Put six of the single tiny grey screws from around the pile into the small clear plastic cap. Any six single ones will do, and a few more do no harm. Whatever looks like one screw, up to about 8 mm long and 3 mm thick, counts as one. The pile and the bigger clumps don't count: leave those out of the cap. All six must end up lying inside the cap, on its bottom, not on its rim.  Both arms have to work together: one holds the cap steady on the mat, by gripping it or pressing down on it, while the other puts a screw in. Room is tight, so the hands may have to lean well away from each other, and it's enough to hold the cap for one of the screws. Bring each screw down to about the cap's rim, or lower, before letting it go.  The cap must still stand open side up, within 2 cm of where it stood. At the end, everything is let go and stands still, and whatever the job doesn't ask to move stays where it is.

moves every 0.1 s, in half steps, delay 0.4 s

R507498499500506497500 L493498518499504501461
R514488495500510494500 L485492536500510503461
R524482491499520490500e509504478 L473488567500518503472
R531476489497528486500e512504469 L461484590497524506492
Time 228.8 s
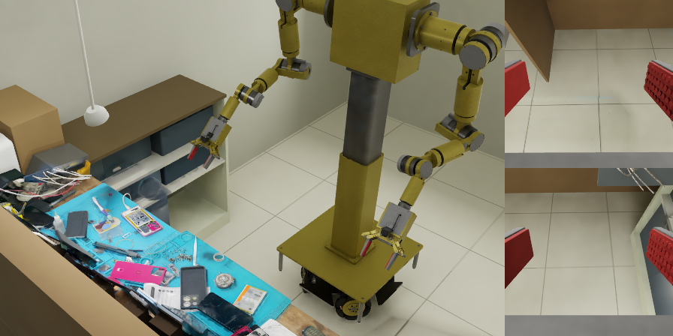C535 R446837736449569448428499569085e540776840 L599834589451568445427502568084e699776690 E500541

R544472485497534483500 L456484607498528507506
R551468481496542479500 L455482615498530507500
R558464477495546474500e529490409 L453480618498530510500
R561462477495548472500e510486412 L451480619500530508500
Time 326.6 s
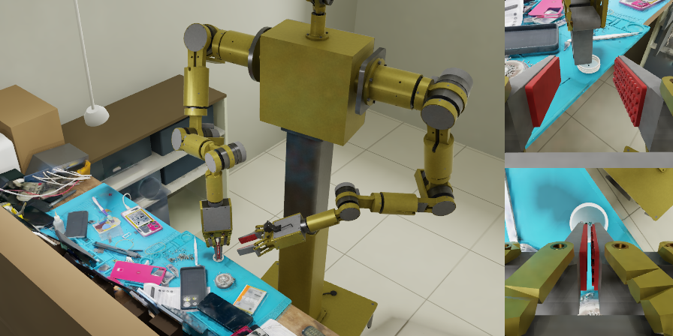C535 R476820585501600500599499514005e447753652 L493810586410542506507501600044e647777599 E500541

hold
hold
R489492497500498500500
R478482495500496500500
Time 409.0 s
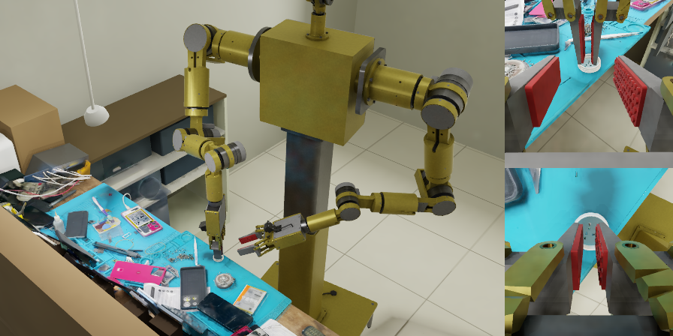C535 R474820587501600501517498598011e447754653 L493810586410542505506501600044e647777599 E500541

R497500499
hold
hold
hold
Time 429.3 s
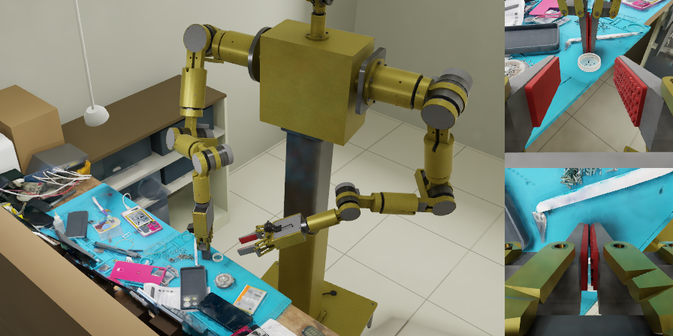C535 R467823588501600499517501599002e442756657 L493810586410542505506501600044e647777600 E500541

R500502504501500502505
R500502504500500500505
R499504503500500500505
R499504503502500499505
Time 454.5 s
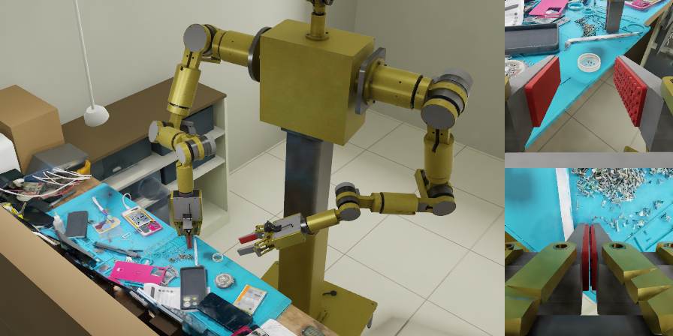C535 R453822600499600501400499494001e426755667 L493810586410542505506501600044e647777599 E500541

R504502500500500500505
R504502500500500500505
R504500500500500500505
R504500500500500500505
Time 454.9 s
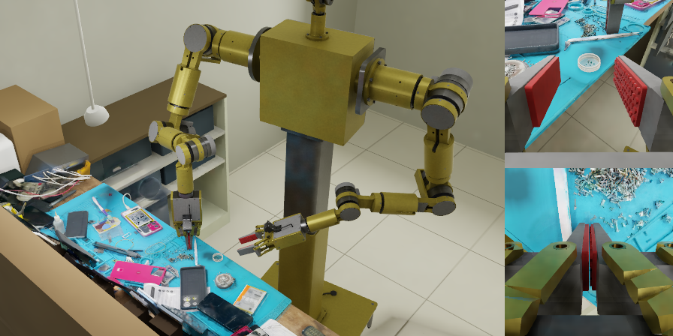C535 R453823600499600501400499494001e426755667 L493810586410542505506501600044e647777599 E500541

R503502498500498500505
R505502497500498500505
R503500498500500500505e513506499
R503500498500500500505e513506499
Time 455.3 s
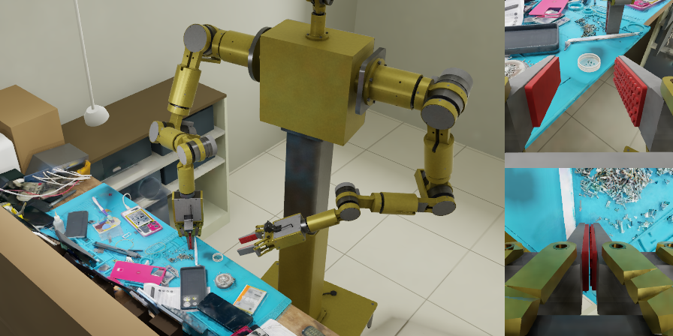C535 R454823600499600500400499494001e427755667 L493810586410542505506501600044e647777599 E500541

R506500499502500499505
R503500498500500500505
R501500497500500500505
R501500497500500500505
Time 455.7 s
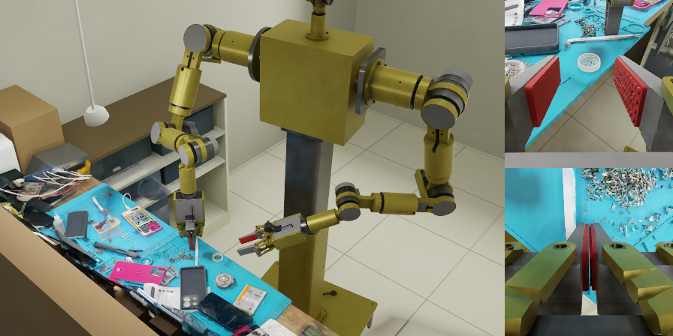C535 R455823600499600500400499493001e429756666 L493810586410542505506501600044e647777599 E500541

R500500493500500500505
R501502494500498500505
R500500500500500500505
R500500500500500500505
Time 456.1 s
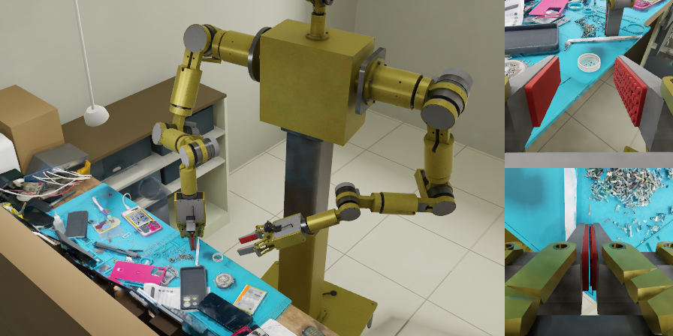C535 R455823600499600501400499494001e429756666 L493810586410542505506501600044e647777599 E500541

R501500497500500500505
R500500500500500500505
R500500500500498500505
R500502500500498500505
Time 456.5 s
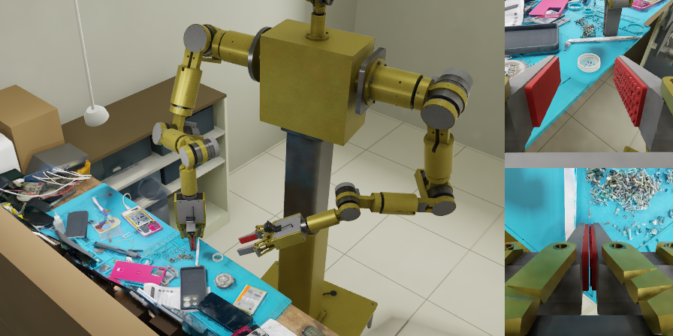C535 R455823599499600501400499493001e430756665 L493810586410542505506501600044e647777599 E500541

R498502497500500500505
R495502496500500500505
R498502497500500500511
R499502498500500500511
R497500499500500500510
R497500499500500500505
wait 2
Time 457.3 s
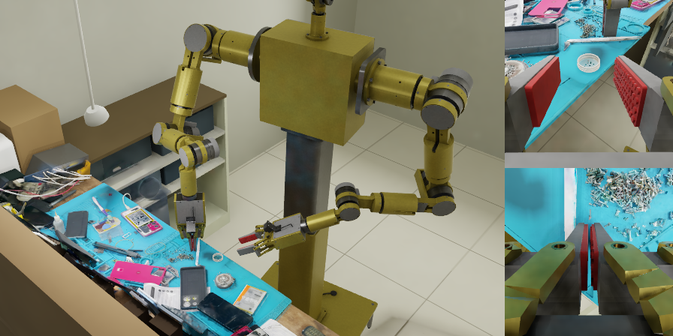C535 R455823598500600501400500493007e430755665 L493810586410542506507501600044e647777599 E500541

hold
R500500496
R500500493
R499500491
R499500491
R500500500
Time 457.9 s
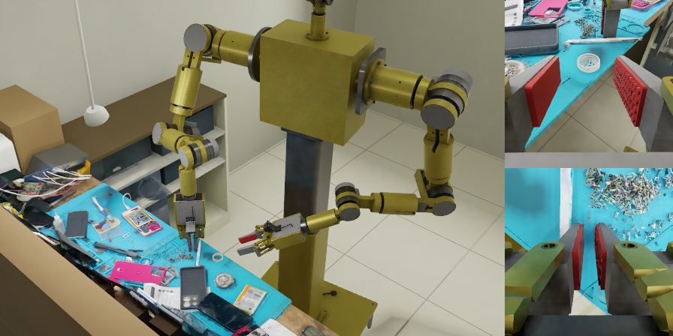C535 R455823598500600502400500493009e430755665 L493810586410542506507501600044e647777599 E500541

R500500500
R499504503
R498502508
R500500504
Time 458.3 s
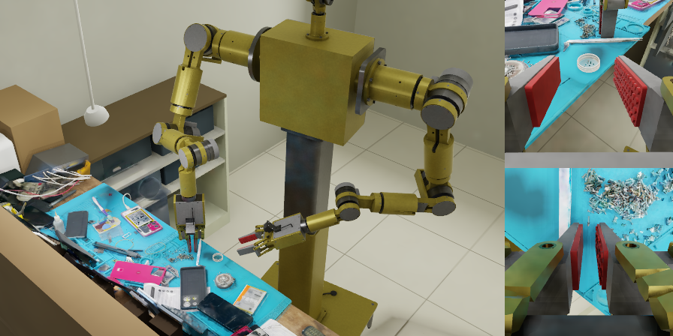C535 R455823597500600502400500494010e430755664 L493810586410542506507501600044e647777599 E500541

hold
hold
hold
R498500501
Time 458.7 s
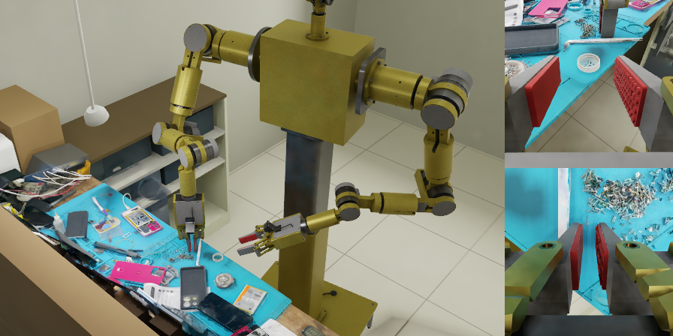C535 R455823598500600501400500494011e430755664 L493810586410542506507501600044e647777599 E500541

hold
R499500494
R498500489
R499500494
hold
R500502500
hold
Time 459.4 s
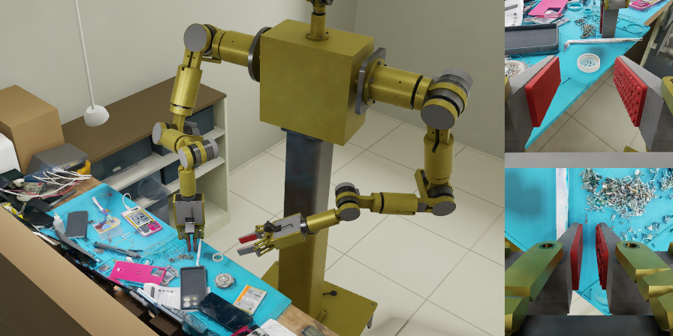C535 R455823598499600502400499494011e430755664 L493810586410542506507501600044e647777599 E500541

hold
hold
hold
hold
R499498498
R499496498
R501498497
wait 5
R500500496
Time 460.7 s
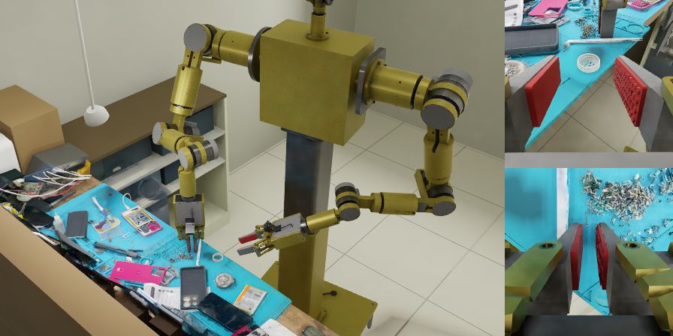C535 R455823597499600502400499494011e430754663 L493810586410542506507501600044e647777599 E500541

R500500493
R502502496
hold
R500502500
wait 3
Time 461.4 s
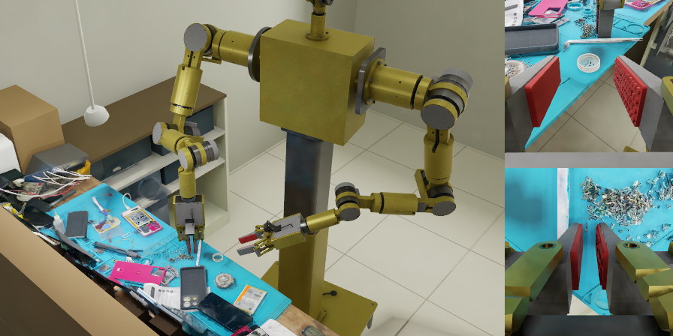C535 R455823596499600502400499494011e430754663 L493810586410542506507501600044e647777599 E500541

hold
hold
R500502500500500500496
hold
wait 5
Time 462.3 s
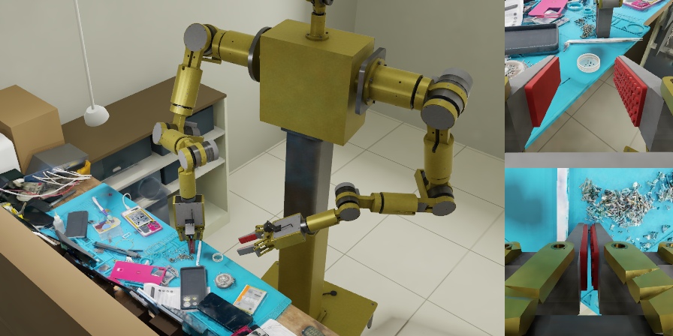C535 R455823596499600502400499494002e430754663 L493810586410542506507501600044e647777599 E500541

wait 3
R500496500
R500492500
R510484496
R522476493
R547486485
R567498479
R576500478
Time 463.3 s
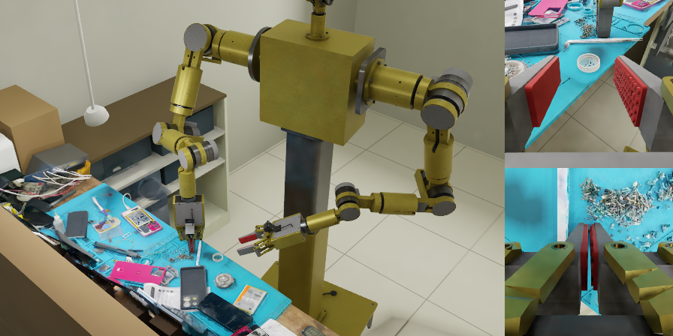C535 R455822596499600502400499494002e432754661 L493810586410542506507501600044e647777599 E500541

R578500477
R558502483
R540502489
R520502494e524506497
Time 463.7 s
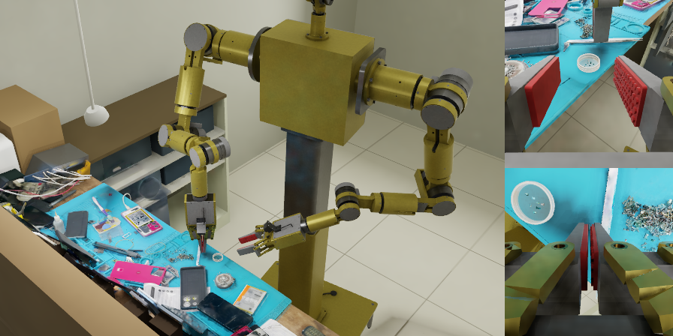C535 R468820592499600502400500494002e438753657 L493810586410542506507501600044e647777599 E500541

R506500499e515506502
hold
hold
hold
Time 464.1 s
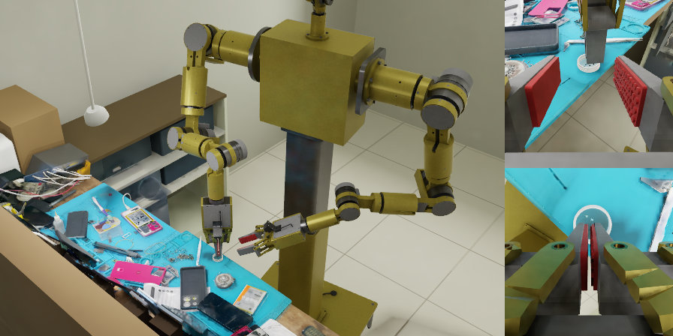C535 R477820589499600501400499493002e445753653 L493810586410542506506501600044e647777599 E500541

R499500503
hold
R501500502500500500510
R498500501500500500510
R500500500500500500508
hold
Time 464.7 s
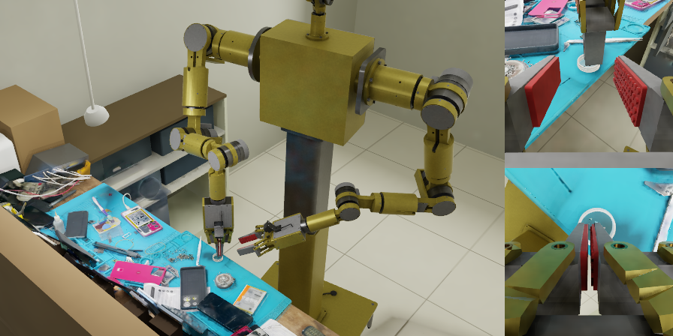C535 R477820589499600501400499494002e446753653 L493810586410542506506501600044e647777599 E500541

hold
hold
hold
R500484500
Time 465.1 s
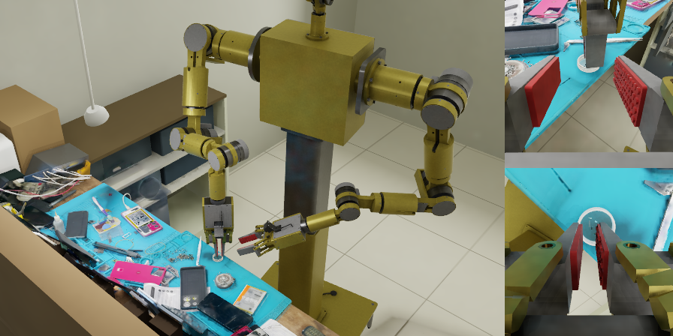C535 R477820589499600501400499494011e446753653 L493810586410542506506501600044e647777599 E500541

R500468500
R490458499500500500540
R479448497500500500540
R476458496499500498540
R479472497499500498528
R489488497500502500516
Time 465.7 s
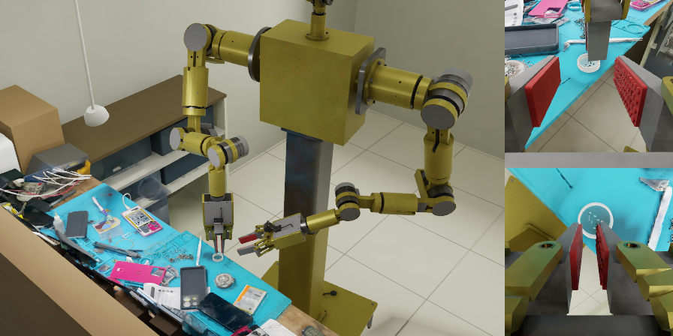C535 R476814590499600502400499493022e445752652 L493810586410542506506501600044e647777599 E500541

R496498498500500500507
hold
hold
hold
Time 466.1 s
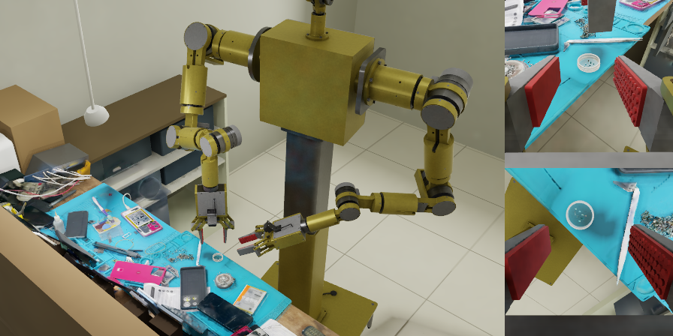C535 R473808589500600502400500494065e443750650 L493810586410542506506501600044e647777599 E500541

hold
hold
hold
hold
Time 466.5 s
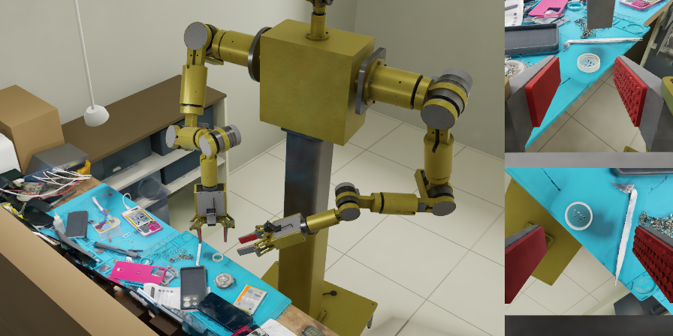C535 R472808589500600502400500494069e443749650 L493810586410542506506501600044e647777599 E500541

hold
hold
hold
hold
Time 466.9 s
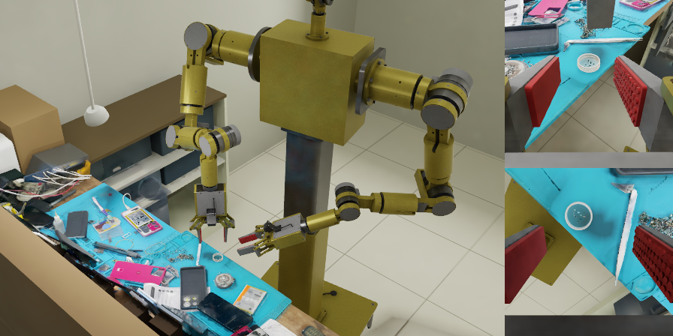C535 R472808589500600502400500494069e443749650 L493810586410542506506501600044e647777599 E500541

hold
hold
hold
hold
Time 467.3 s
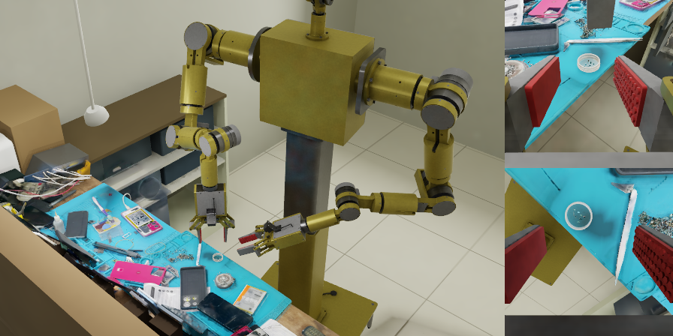C535 R472808589500600502400500493069e443749650 L493810586410542506506501600044e647777599 E500541

done
